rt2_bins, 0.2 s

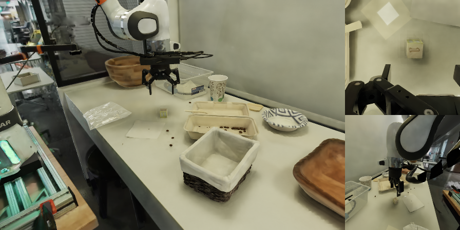R 536 -28 99, -1 1 -100, -71 70 1, 89. Camera 31 -670 413, 58 67 -45, 74 -67 -5

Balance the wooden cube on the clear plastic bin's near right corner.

0 128 128 126 128 128 128 0
